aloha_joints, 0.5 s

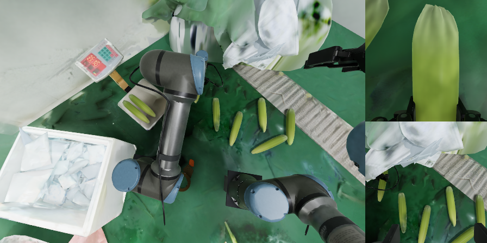R joints -72 -55 -110 -78 84 16, 377 -300 672, 48 2 -88, 1 -100 -2, 88. L joints -96 -152 -82 -38 91 -3, 684 46 31, 0 0 -100, -6 -100 0, 46. Camera 77 4 1003, 28 12 -95, 16 -98 -8
[-1.675, -2.648, -1.431, -0.657, 1.584, -0.051, 0.52, -1.259, -0.953, -1.926, -1.363, 1.465, 0.276, 1.00]

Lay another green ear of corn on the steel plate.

[-1.675, -2.578, -1.452, -0.705, 1.584, -0.051, 0.25, -1.259, -0.953, -1.926, -1.363, 1.465, 0.276, 1.00]
